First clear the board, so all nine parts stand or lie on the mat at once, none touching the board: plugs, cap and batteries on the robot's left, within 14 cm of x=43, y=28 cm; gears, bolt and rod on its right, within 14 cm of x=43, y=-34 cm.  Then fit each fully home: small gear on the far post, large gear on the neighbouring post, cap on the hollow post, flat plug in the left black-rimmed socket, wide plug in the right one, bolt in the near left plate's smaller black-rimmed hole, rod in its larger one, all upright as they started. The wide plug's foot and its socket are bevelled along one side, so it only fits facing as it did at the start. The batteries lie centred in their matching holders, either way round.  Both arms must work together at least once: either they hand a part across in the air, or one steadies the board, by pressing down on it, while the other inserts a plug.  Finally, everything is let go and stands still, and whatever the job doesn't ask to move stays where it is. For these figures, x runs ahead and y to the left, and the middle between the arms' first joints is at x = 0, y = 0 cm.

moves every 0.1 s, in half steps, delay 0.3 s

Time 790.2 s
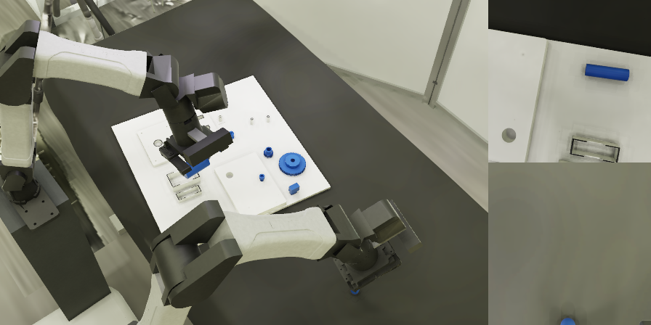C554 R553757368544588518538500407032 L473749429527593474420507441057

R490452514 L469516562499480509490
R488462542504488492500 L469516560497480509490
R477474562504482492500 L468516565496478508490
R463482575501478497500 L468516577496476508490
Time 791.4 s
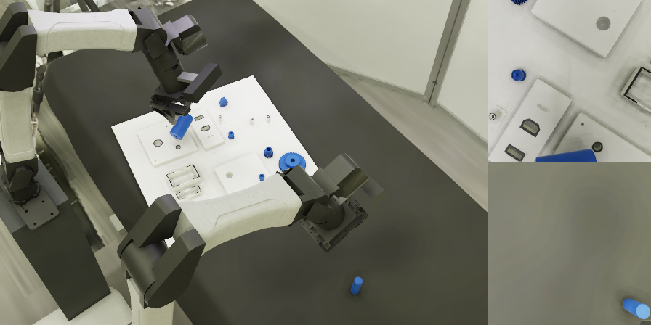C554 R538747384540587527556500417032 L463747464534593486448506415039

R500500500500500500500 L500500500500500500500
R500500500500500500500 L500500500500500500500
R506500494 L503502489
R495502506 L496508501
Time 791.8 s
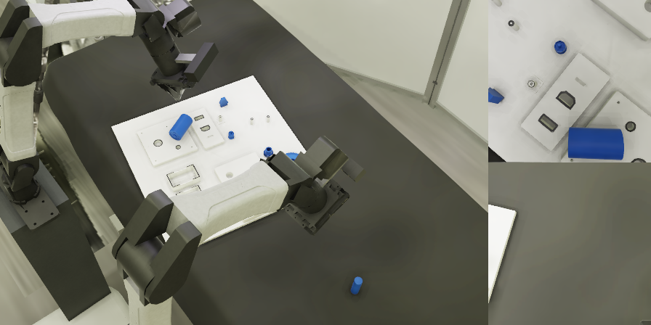C554 R531747392537588531565500424032 L461747475536593490457507410000

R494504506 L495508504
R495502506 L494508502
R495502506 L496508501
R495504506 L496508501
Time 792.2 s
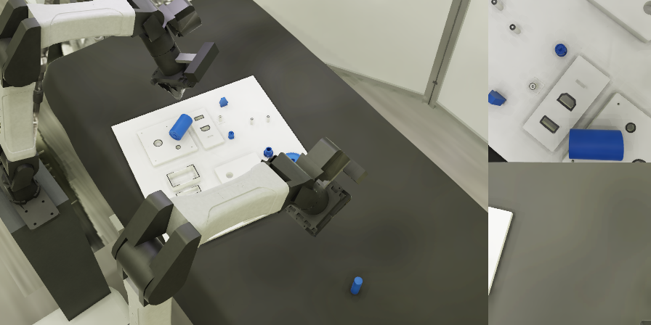C554 R532746390538587530563500423032 L462746474536593490456508411000

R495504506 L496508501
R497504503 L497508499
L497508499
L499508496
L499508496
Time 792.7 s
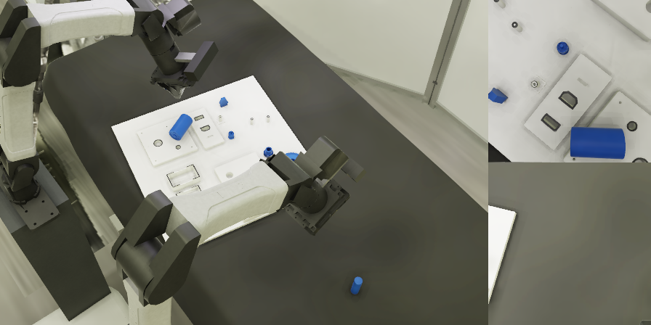C554 R532746391537587531564500423032 L462746474536593491456508410000

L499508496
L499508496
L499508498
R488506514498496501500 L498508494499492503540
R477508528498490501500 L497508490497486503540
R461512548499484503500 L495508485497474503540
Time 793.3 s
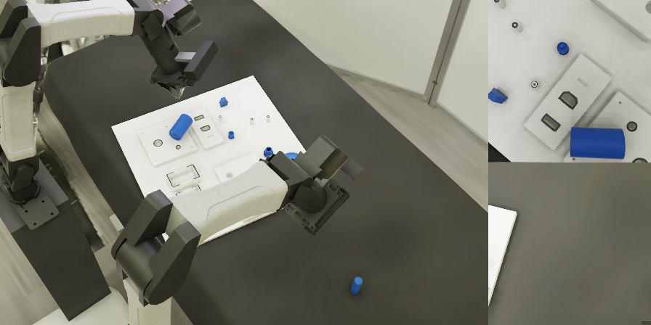C554 R532746391537587531564500423032 L462746474537593490456508410000

R451514557499480503500 L493506483499466503520
R456516554499482503500 L493500483499466503500
R457520556497482503500 L492490482501464502500
R458524559497482503500 L495482485504462499500
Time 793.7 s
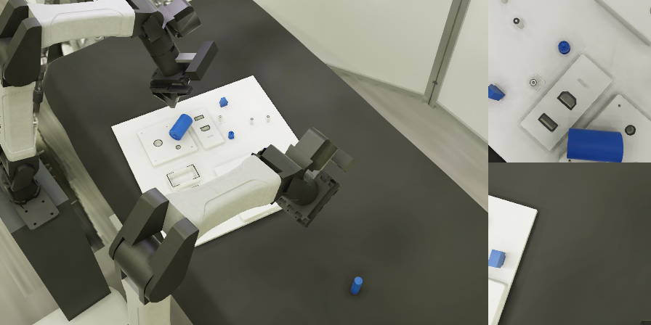C554 R527746397535587533570499428032 L461748473536593491463505407048

R457526564497482503500 L495480485506462498500
R457520570499482503500 L495482483504460499500
R461512575500482500500 L493484483504458499500
R466506578502482499500 L493486483504458499500
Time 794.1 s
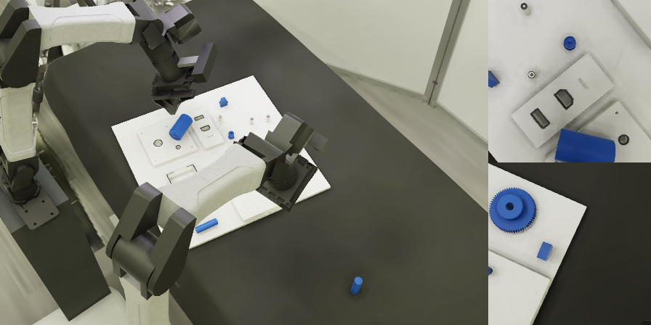C554 R517748405529588536578499438032 L461749471535593494478502402049

R467518575502482499500 L492484482504454499500
R468532573502484499500 L493484479502450499500
R483530553502490499500 L495484485503460497500
R496530535 L495486485503456497500
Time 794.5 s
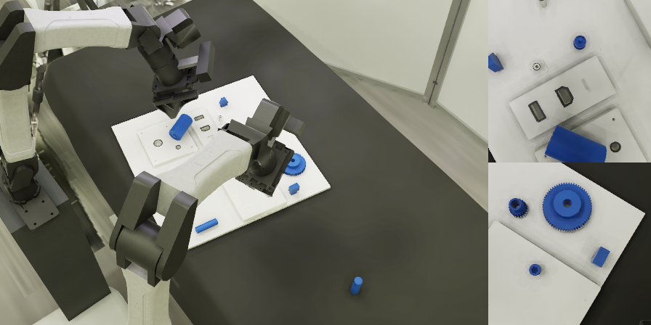C554 R508751415523590538586499449032 L460749468535594501496502400049

R511530522 L493486483503452497500
R511526515 L493486479503446497500
R505530503 L493484477503442497500
R503532497494502502500 L493484477503440497500
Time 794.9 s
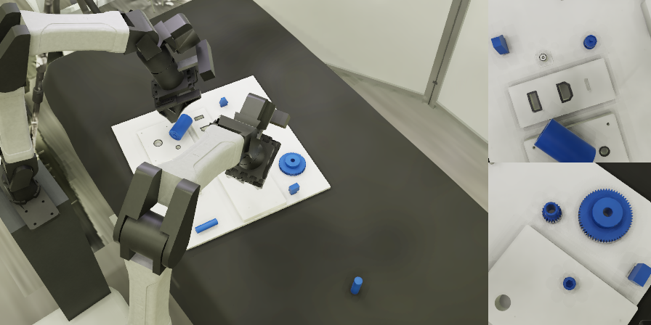C554 R503755422521589540589499454032 L459749465533594506516501401049

R503528497494502502500 L493486477503440495500
R503528497494502502500 L491486478503438495500
R503522497 L491488478503438495500
R502512499 L491486478503438495500
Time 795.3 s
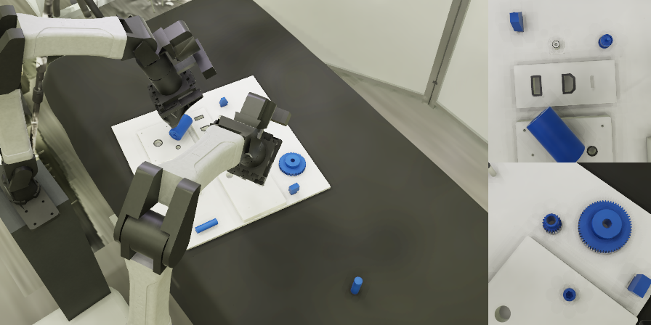C554 R504756423522588542589499454032 L458749461530595513541500409049

R503504501 L490488476501438497500
L491488478503438495500
L493488479503438495500
L495500483505446494500
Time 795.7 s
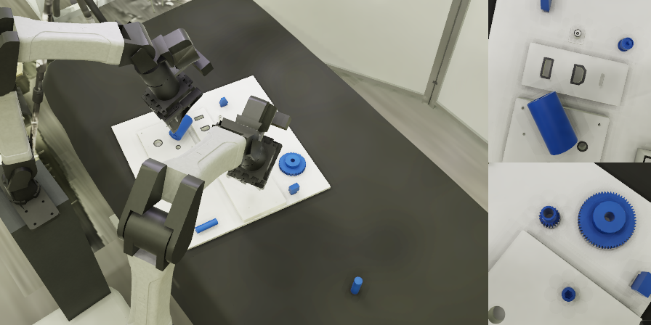C554 R504759423521589540589499454032 L457749457524595520564500423049

L496510487504454492500
L495516491505464494500
L499508496506474494500
L504504499506484494500
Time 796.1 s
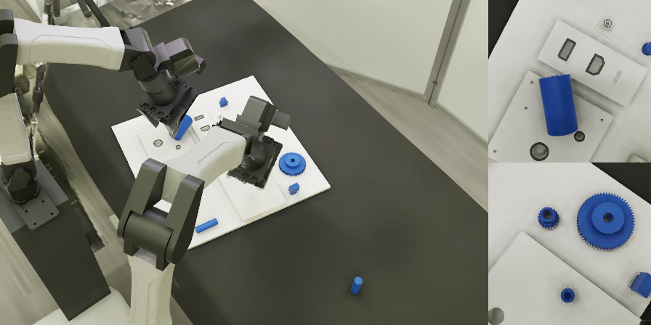C554 R504759423522589540589499454032 L456751454517595525582500443049

L504504501506490494500
L503506501506494494500
L500510500505496496500
L500510500505498496500
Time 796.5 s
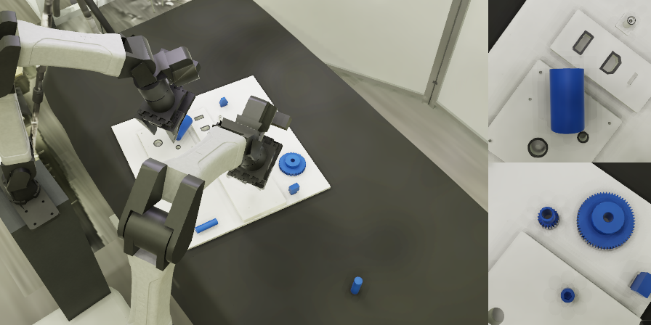C554 R504759423522589540589499454032 L455754453515595527588500453049

L503508501506498498500
L502502499506498498500
L503498501506498498500
L500500500
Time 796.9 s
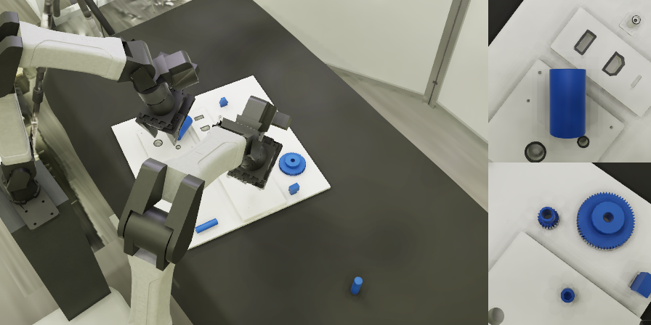C554 R504759423522589540589499454032 L455756453515595527589499454049

L500500500
R512500517 L507500517506498498500
R522500537 L517496534
R529506552 L526498555
R528502550506500500500 L534498567
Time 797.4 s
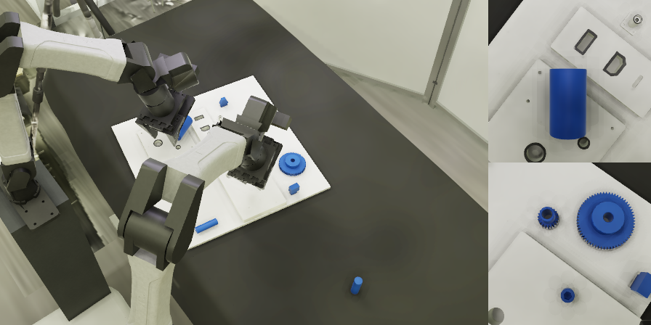C554 R504759423522589539589499454032 L455757453515595528589499455049

R524502543506500500500 L538494568506502498500
R517494533506498498500 L533490546505504496500
R513496527508498498500 L530498535503504497500
R511494522508498498500 L524508530
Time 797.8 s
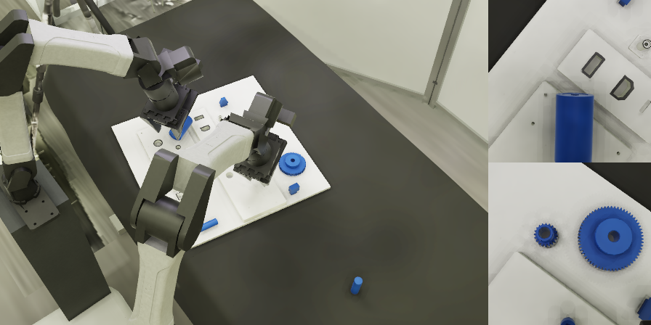C554 R507764428521590538589499454032 L457758459514595529590500457049

R507498517506498498500 L522514531
R506504511 L519512528
R505502509 L517504522
R502500508 L516504518
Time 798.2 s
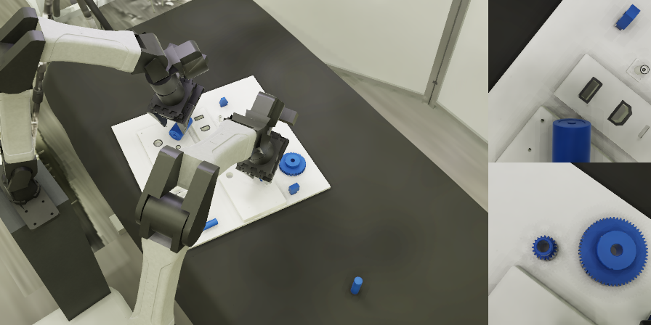C554 R508765431521590539589499454032 L460760463514594530590500456049

R502500508 L517506515
R502500506 L516512512
R502500506 L511516509
R502500506 L507514508
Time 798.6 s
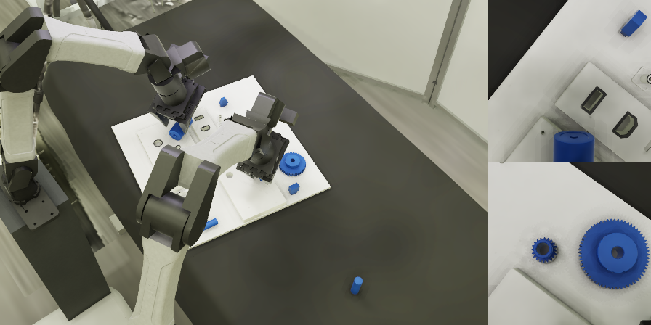C554 R509766431522589539589499454032 L460762465514594531590501456049

R502500506 L502512506
R504500505 L499510504
R502500506 L499510504
R502500506 L499510504
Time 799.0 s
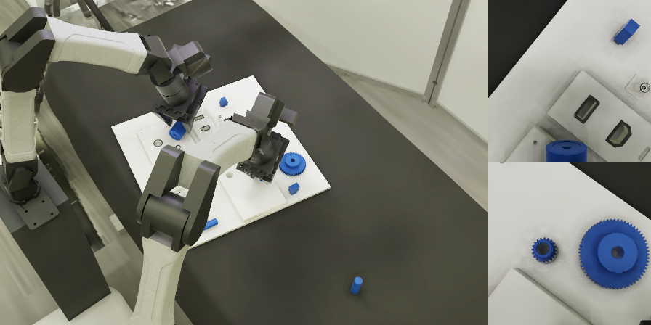C554 R509766431522589539589499454032 L462762466516594531590499456049

R502500506 L499510504
R502500506 L499508504
R502500506 L501504502
R502500506
R502500506
R502500506
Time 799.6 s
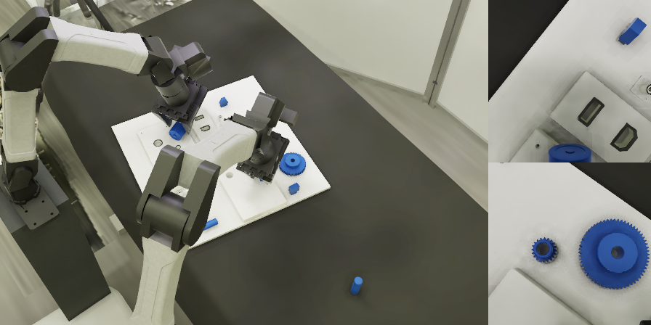C554 R509766431522589539589499454032 L462764467515594531590500456049

R502500506
R502500506
R502500506
R501500504503498501468
R501500502503498501468
R500500500501498502483
R499500498501500502490
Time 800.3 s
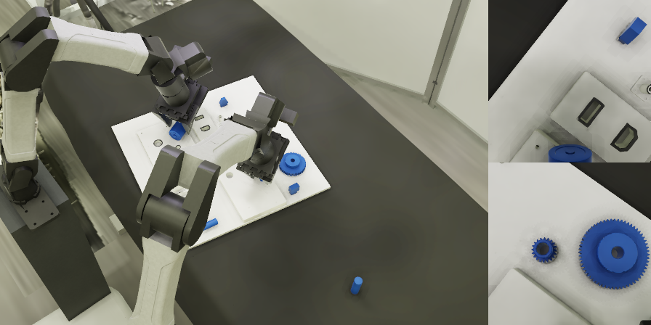C554 R509766432522589540589499454024 L462764467515594531590500455049

R499500498501500502490
R499500498499500503490
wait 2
L503498501502500499460
L503498501502500499460
L502498499500500500466
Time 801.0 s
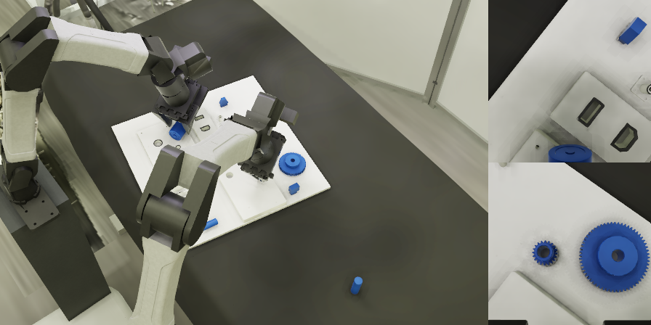C554 R509766432522589540589499454010 L462764467515594531590500455049

L502498499500500500472
L502498499500500500472
L502498499500500500472
hold
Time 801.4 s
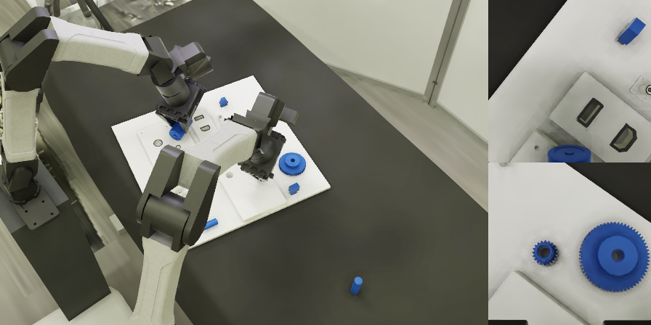C554 R509766432521589540589499454010 L462764467515594531589500455030

hold
hold
hold
hold
